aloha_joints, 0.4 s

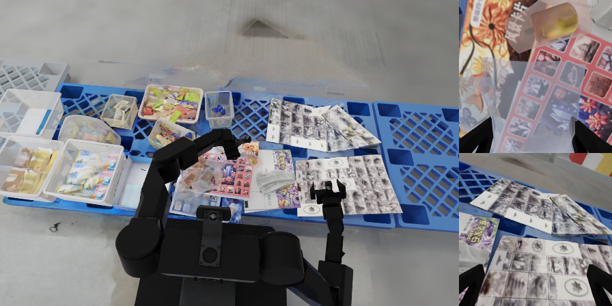R joints 19 38 -21 -100 -25 15 19, 378 -469 220, 94 -2 -33, 8 -95 30, 99. L joints 65 -3 -85 44 61 -28 -60, 543 -44 135, 8 -21 -97, -95 -30 -1, 70. Camera -95 -41 1348, 46 1 -89, 7 -100 2
[1.143, -0.053, -1.482, 0.773, 1.073, -0.486, -1.046, 0.70, 0.326, 0.666, -0.375, -1.752, -0.428, 0.269, 0.327, 0.99]

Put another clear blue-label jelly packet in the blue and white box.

[1.161, -0.179, -1.454, 0.966, 1.116, -0.443, -1.126, 0.65, 0.326, 0.666, -0.375, -1.752, -0.428, 0.269, 0.327, 0.99]
